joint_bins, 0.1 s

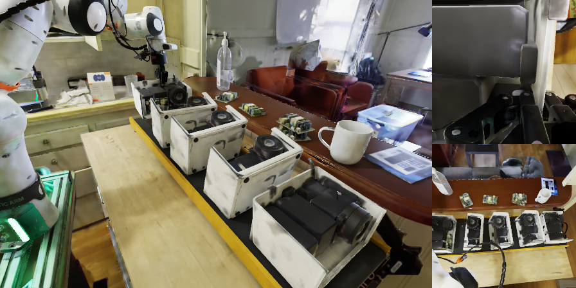R joints 40 39 16 -72 -19 103 48, 468 531 171, 3 -17 -99, -17 97 -17, 8. Camera 313 -607 496, 32 81 -49, 94 -35 3

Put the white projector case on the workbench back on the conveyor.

128 128 128 127 128 130 128 1
